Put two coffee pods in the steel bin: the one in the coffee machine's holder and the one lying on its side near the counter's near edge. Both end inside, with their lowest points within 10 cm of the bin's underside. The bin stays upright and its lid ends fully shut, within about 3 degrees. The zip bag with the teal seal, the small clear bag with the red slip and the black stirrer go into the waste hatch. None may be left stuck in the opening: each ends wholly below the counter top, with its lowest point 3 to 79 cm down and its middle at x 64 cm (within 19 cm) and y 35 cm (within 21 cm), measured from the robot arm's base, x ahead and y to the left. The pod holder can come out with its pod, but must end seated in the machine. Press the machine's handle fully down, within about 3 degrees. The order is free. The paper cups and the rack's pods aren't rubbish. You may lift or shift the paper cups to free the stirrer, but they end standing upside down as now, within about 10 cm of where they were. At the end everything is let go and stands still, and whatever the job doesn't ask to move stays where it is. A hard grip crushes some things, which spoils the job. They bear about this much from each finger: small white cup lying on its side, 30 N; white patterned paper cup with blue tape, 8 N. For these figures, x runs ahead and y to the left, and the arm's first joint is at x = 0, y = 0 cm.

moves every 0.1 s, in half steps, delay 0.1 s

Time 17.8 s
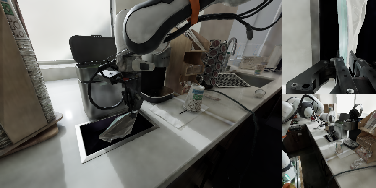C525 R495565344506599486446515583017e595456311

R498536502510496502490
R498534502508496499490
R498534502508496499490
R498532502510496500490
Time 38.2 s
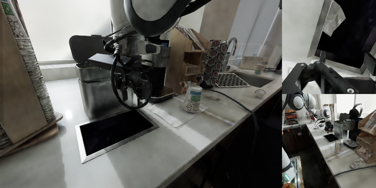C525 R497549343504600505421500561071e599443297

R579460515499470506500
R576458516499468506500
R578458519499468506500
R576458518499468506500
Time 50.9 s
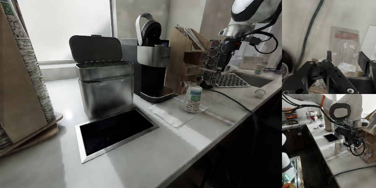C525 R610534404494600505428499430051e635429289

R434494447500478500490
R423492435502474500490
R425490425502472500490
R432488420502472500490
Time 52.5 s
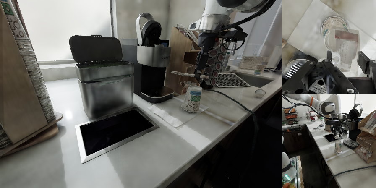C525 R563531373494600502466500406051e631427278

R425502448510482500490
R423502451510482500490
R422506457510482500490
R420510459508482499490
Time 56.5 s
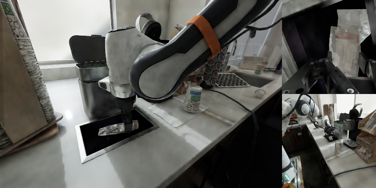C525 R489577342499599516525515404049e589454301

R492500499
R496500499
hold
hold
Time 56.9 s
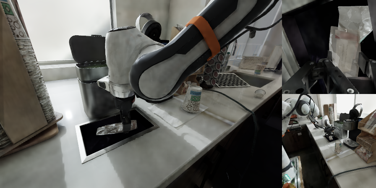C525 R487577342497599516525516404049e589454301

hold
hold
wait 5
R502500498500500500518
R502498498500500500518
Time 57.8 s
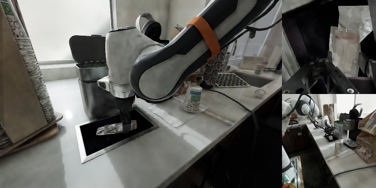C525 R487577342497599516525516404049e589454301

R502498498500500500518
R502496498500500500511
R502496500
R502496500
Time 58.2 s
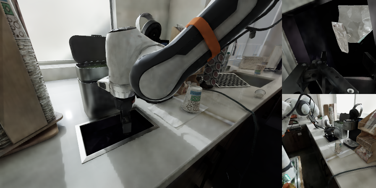C525 R487577342497599516525516404067e589454301

R502496500
R502496500
R502496500
R502496500
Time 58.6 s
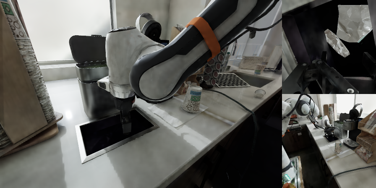C525 R487577342497599516525516404066e589454301

hold
hold
hold
hold
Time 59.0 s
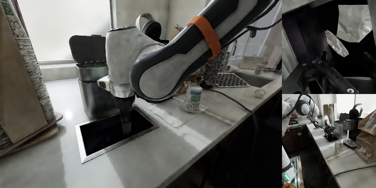C525 R487577342497599516525516404066e589454301

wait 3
R507456505499512504500
R517410511499524508500
R526370514498532512500
R536350514498536512500
R545346511496538512500
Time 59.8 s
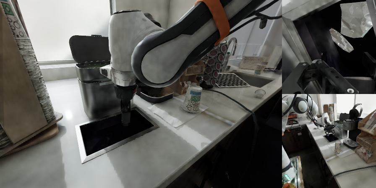C525 R488565345493598518513518403066e593449299

R549350508496540512500
R553358511494540513500
R554364515494540513500
R559370522494540513500
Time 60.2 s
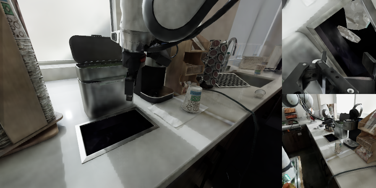C525 R493542349489597520492519402066e604439292

R560372528494540513500
R562374530494538513500
R561376534494538513500
R561376534494538513500
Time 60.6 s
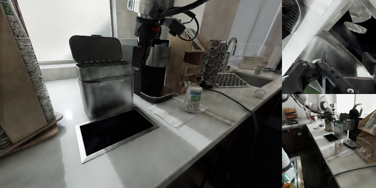C525 R501521356486597522471517406066e614432285

R559376536492538513500
R556380545492540513500
R550384555492540515500
R540404563494536515500
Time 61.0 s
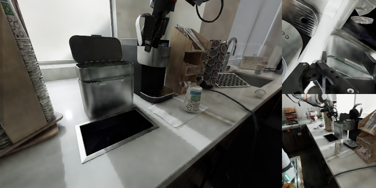C525 R510504362484596524453514413066e621429280

R532422566492532513500
R524442567492530511500
R517454570492528511500
R511466573492526511500
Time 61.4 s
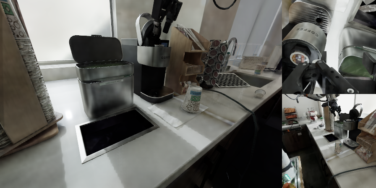C525 R520489374481594528435510425066e625428279

R508474578492524511500
R502484577490520511500
R496490572491518509500
R492494564491514507500
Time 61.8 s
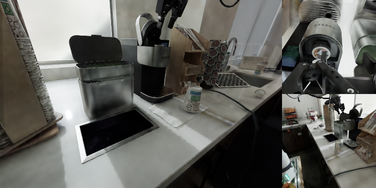C525 R524485384480593531426506433066e625428281

R485498544491508505500
R482500536493506505500
R483500532493506505500
R485500530493506505500
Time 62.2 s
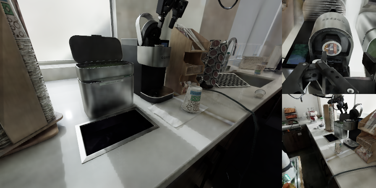C525 R526484392480593531421504439066e623429284

R485498530493504503500
R485500528493504503500
R483500528493504503500
R484502526493504503500
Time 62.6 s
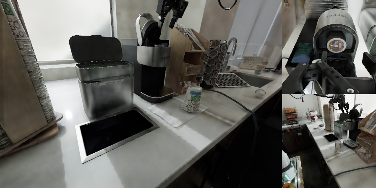C525 R527483395480593532419502442066e622430286

R484502524493502503500
R485504520493502503500
R484504514493500503500
R480504509493498503500
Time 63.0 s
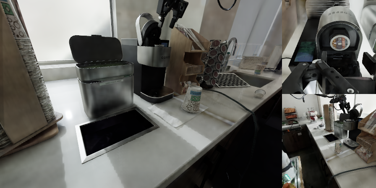C525 R528483398480592533418502443066e622430287

R479502507494498501500
R479502507494498501500
R481504507494498501500
R481504507494498501500
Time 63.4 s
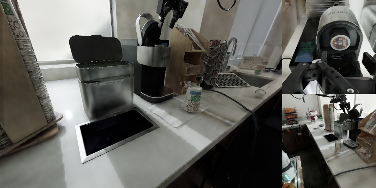C525 R528483398480593532417501444066e622431288

R485500506
R489498502
R496496499
R500496498
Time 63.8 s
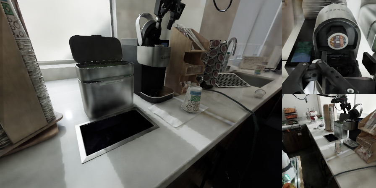C525 R525484399479593529417499444066e620432290

R504496499
R504498499
R504500499
R505502497
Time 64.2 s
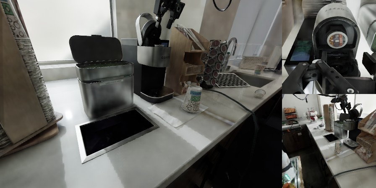C525 R525483399479593529418499443066e620432291

R503502496
R503502496
R503502496
R503502496
R501526506
R498548514
R497548516
R491552521
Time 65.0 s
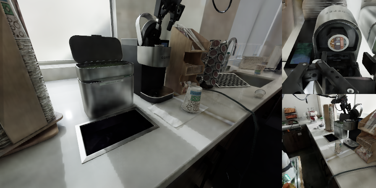C525 R526486399480594528418499443066e619432291

R488550522
R488546522
R491536521
R491530519
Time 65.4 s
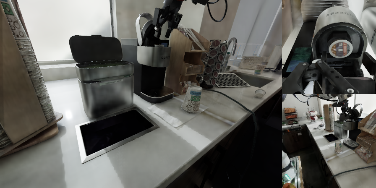C525 R525493401480594528418499443066e618433293

R491524517
R491522517
R491522517
R491522517
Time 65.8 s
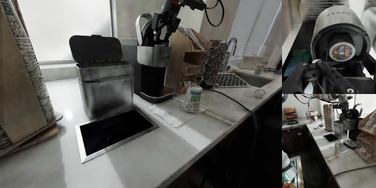C525 R524497402480594527418499443066e618434294

R491522517
R491520517
R494514515
R496508514
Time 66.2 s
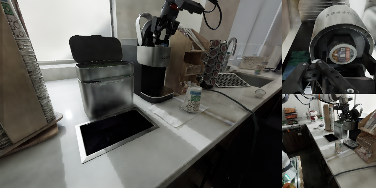C525 R523499403479594527418498443066e617434295

R496504512
R496502512
R498504510
R501504506
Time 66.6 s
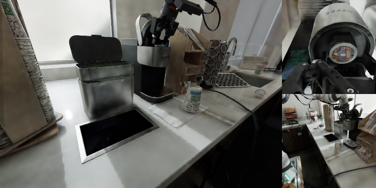C525 R523500404479594528418498443066e617435295

R501504504
hold
hold
hold
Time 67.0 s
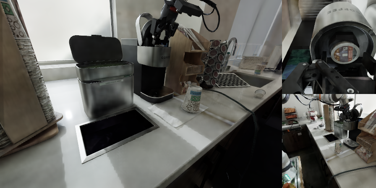C525 R523500405479593529418499443066e617435296

hold
hold
hold
hold
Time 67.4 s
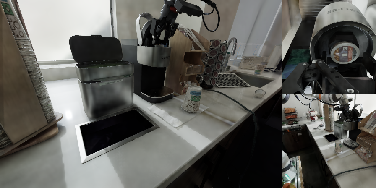C525 R523501405479593529418499443066e617435295

hold
hold
R500498500500500500469
R500498500500500500469
R500498500500500500471
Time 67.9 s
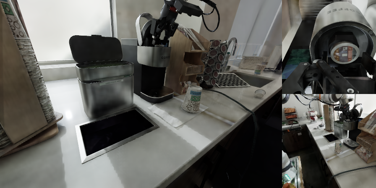C525 R523501405479593529418500443059e617435295

R500498500500500500482
R500500500500500500487
R500500500500500500487
R500486500500500500487
R500472500
R500456498
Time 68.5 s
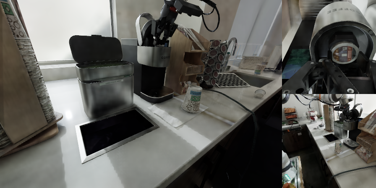C525 R523500405479593530418499443049e617435295

R503442494
R506424491
R508410487
R508430489
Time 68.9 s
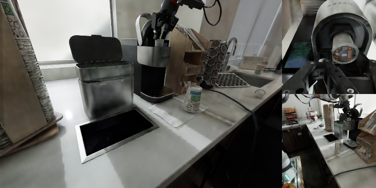C525 R523492405478593531418500443049e617434295

R506456491
R503484494
R501498496
hold
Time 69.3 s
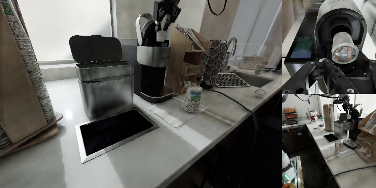C525 R524485404479593531418500443049e618434294

R496500499
R494500501
R494500501
R496500501
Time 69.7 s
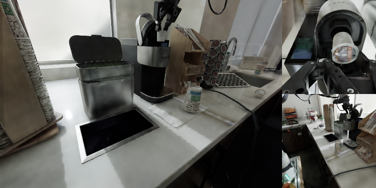C525 R524485404480593530418500443049e617434294

hold
hold
hold
hold
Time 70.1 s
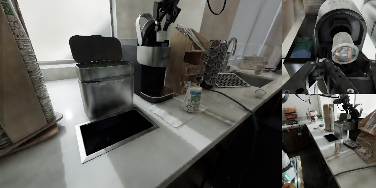C525 R523485404479593530418500443049e617434295

hold
hold
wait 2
R481498481
R459498463
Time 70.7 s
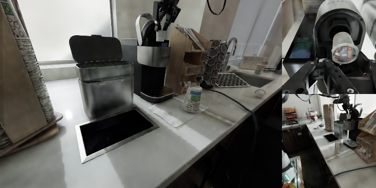C525 R523485404479593529418499443049e617434294

R440496446498500502490
R431496438
R430498442
R431500448
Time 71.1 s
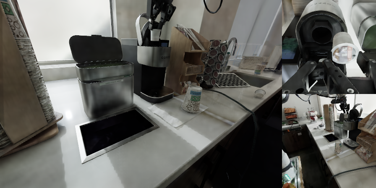C525 R515485396477593527420497441049e615434293

R430508458500506498490
R426514466500506498490
R423522477499506496490
R419528485499508496490
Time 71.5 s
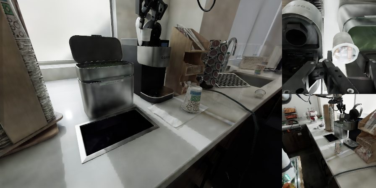C525 R504486387476594525420496440049e612436293

R416534495499508496490
R415540502498508498490
R414542508498508498490
R415544511500508498490
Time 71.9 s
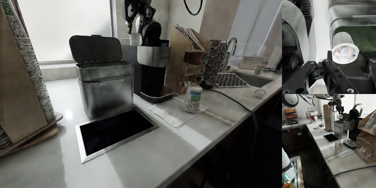C525 R494490383478595523419495441049e605440297

R439530515502506498490
R441526513502506498490
R447522514502508498490
R449520512502508498490
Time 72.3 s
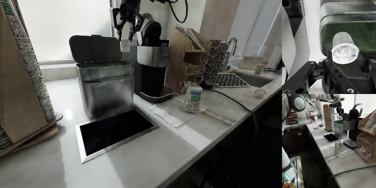C525 R483497383478595520419494441049e596448302

R460514512502508498490
R464514510502506498490
R470510513504506499490
R472510512504506499490
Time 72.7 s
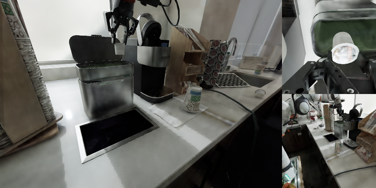C525 R477500383478596519419493442049e591454304

R474510510504508499490
R476508510504508499490
R478508511504508499490
R478508511504506499490
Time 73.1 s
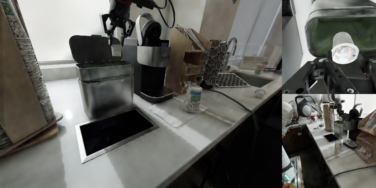C525 R474502382478596518419493442049e588458305

R480508511504506499490
R486506512506506499490
R490502513506506499490
R496500512506506499490
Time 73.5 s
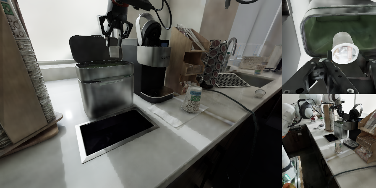C525 R471503383478596517419492442049e585462306

R498498510506506499490
R499498508507506497490
R499498508507506497490
R499500506504506499490
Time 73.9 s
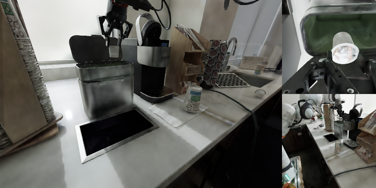C525 R471503383478596519418493443049e585463306

R499502504
R501502504
R501500504
hold
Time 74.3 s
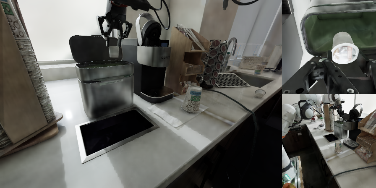C525 R471503384479596520417494444049e584463306

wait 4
R496526499498500498490
R494554499496502497490
R492578497493504495490
R492590499492504497490
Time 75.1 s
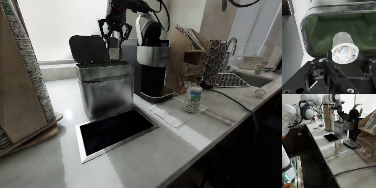C525 R471507384481596520417495445049e583464307

R490594498492504497490
R492592497492504497490
R492588497490504496490
R492586497490504498490
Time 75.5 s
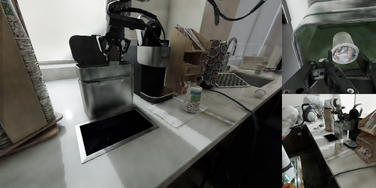C525 R470519384484597517415495447049e581469308

R490582498492504501490e491526509
R488578500494504501490
R486574500493502503490
R486570498495502503490
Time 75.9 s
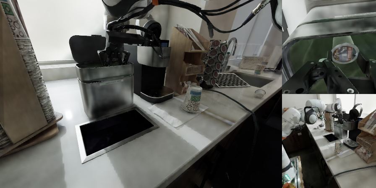C525 R470534384488598514414497449049e579474310

R486564500495504503490
R488556500495504503490
R490546500495502503490
R490528500495502505490
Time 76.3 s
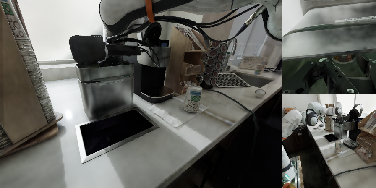C525 R469544385489598513414497450049e578478310

R490522500497502506490
R490518500497502506490
R490518500497502506490
R490520498495502505490
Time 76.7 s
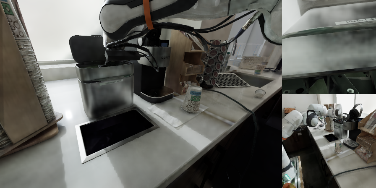C525 R468548385488598513414497450049e577480311

R490520498495502503490
R490520500495502503490
R490518500497502506490
R492512499497502506490e499508504
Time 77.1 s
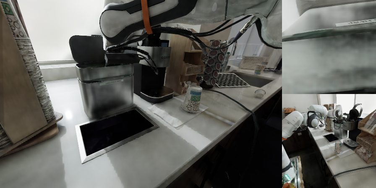C525 R468550386488598513413497450049e577482311

R492506497
R496502497
R497500495
R497500495
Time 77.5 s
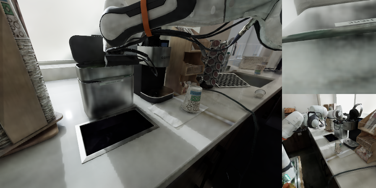C525 R467552386488598513413496451049e576483311

R499502496
R501502494
R503502494
R503500496e502500502
